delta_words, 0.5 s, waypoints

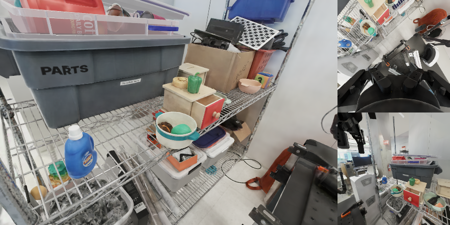R 283 -42 252, 2 100 -3, 100 -2 6, 85. Camera 345, 5 51 86, 100 -9 0

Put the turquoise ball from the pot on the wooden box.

R left 125 down 110 away 124 tipnear 7 ccw 23 tipright 3
